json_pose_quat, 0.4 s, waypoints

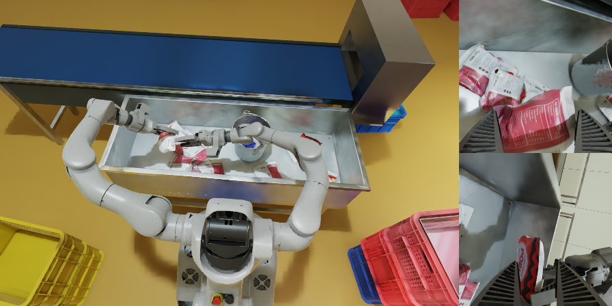R 482 278 262, -3 96 -28, -23 26 94, 54. L 551 358 238, 32 -52 -79, -22 -85 47, 112. Camera -193 -10 1285, 53 3 -85, 8 -100 1
{"right": {"position": [0.482, 0.278, 0.262], "rotation": [0.059, -0.100, 0.793, 0.598], "gripper": 0.054}, "left": {"position": [0.551, 0.358, 0.238], "rotation": [0.262, 0.945, -0.063, 0.188], "gripper": 0.112}}

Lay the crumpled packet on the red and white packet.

{"right": {"position": [0.479, 0.303, 0.256], "rotation": [0.057, -0.103, 0.792, 0.599], "gripper": 0.055}, "left": {"gripper": 0.085}}
